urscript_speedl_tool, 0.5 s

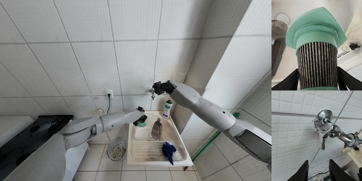R 163 364 601, -24 58 78, 33 80 -50, 30. L 51 697 537, 13 93 36, -76 -14 63, 57. Base. Camera 799, -1 53 85, 100 2 0

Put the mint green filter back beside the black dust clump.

speedl(in_tool([0.000, 0.000, 0.000, 0.00, 0.00, 0.00]), a=5) # right
rq_move(170) # right
speedl(in_tool([0.027, 0.125, -0.010, -0.01, -0.01, -0.01]), a=5) # left
rq_move(122) # left
set_base([0.000, 0.000, 0.000])
